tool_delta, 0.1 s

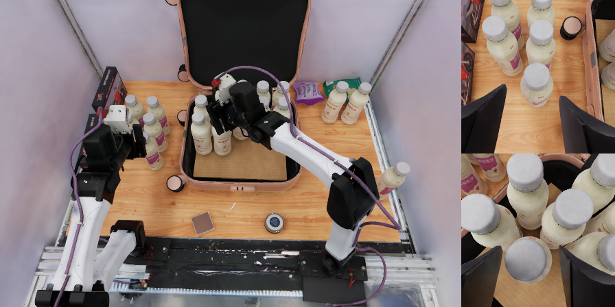R -44 718 568, -57 47 68, 76 -1 65, 59. L -302 714 484, 3 39 92, 100 1 -4, 57. Camera 961, -1 86 51, 100 2 0

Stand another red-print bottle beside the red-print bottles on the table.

R492500502500497501499 L500500500500500500499
